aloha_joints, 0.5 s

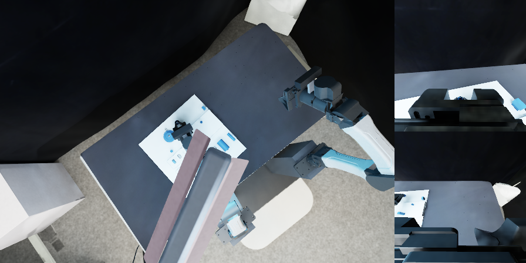R joints -1 72 71 -42 1 0, 332 -255 231, 74 -2 -67, -2 -100 0, 74. L joints -9 125 63 46 0 0, 557 166 40, 95 -14 -26, -14 -99 0, 12. Camera 355 200 1075, 10 -8 -99, -62 -78 0
[-0.149, 2.182, 1.100, 0.812, -0.003, -0.005, 0.16, -0.014, 1.249, 1.248, -0.738, 0.010, 0.005, 1.00]

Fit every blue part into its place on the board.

[-0.148, 2.207, 1.106, 0.815, 0.000, -0.006, 0.00, -0.014, 1.249, 1.248, -0.738, 0.010, 0.005, 1.00]
